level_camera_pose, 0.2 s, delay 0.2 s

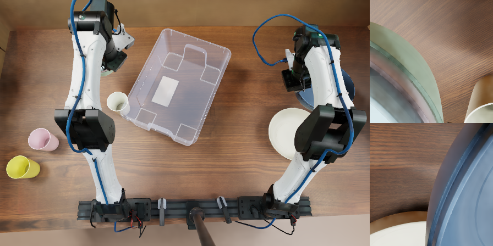R 382 763 365, 28 96 -5, 96 -27 10, 6. L -247 712 428, -14 98 14, 83 20 -52, 10. Camera 898, 0 95 30, 100 0 0
R596691341528596495596473510006 L438678357486598514583520448010

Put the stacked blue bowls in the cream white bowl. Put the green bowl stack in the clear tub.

R592683335534594497594466495000 L449670348484597519586523453000
